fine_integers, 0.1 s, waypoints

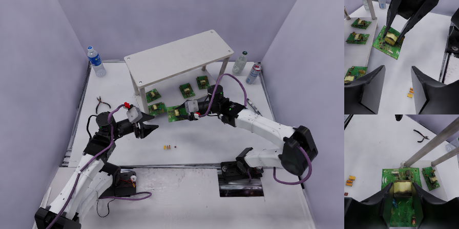R 221 -11 224, 7 96 -27, 87 7 49, 28. L 168 97 255, 33 -94 -7, -95 -33 -1, 39. Camera -204 70 941, 50 -7 -86, -10 -99 1
22099,-1063,22409,-11292,-18119,-14355,2763,16805,9682,25498,15063,-10868,14144,3939

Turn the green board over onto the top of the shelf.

21332,-203,26137,-7814,-20158,-18165,1232,17491,8099,29770,14584,-10183,14546,4006
